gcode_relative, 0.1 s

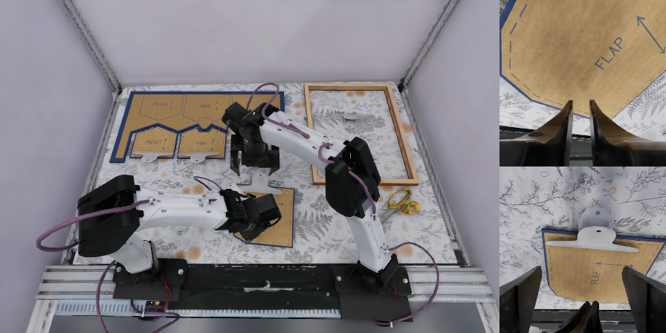R 289 22 92, 17 3 -98, 4 -100 -2, 87. L 125 4 38, 33 -11 -94, 58 -76 29, 15. Camera -126 1 855, 49 4 -87, 4 -100 -2

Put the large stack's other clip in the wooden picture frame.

T1 G91 G1 X0.2 Y-0.8 Z-0.1 A0.0 B0.0 C-0.2 S86.8
T2 G91 G1 X0.0 Y0.0 Z0.0 A0.0 B0.0 C0.0 S16.1
